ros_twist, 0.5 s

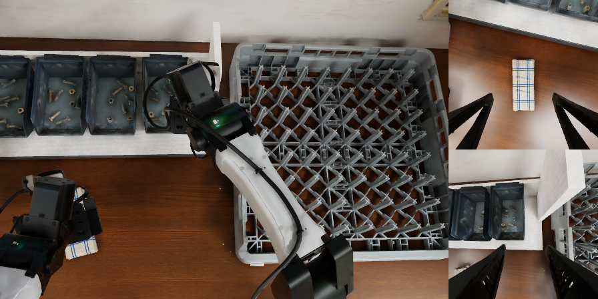R 499 -28 172, 52 6 -85, -1 -100 -8, 64. L 303 225 110, 40 11 -91, 25 -97 -1, 91. Camera 150 9 953, 32 -11 -94, -4 -99 10

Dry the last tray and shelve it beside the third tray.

finished: true
